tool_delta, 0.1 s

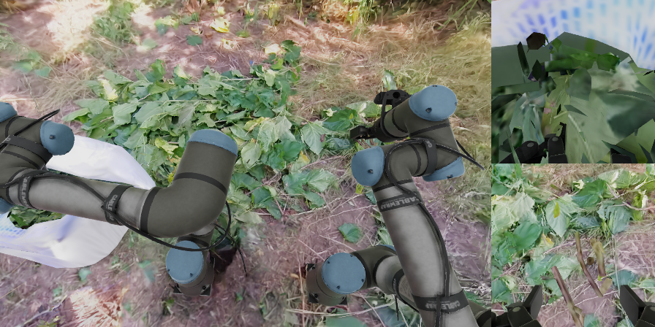R 403 624 529, 6 89 46, 100 -3 -7, 88. L -588 696 325, -10 95 -29, -94 0 33, 38. Camera 1015, 0 82 57, 100 -1 0

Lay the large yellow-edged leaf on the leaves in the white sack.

L500500506500500500462
